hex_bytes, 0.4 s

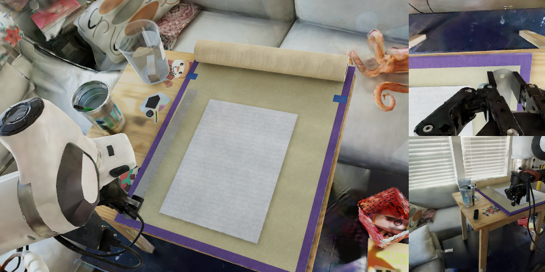R -310 666 280, 2 100 1, -92 1 40, 26. Camera 724, -19 82 54, 97 22 0

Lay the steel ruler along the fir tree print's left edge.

7A875C8A17FF8217DFFFD
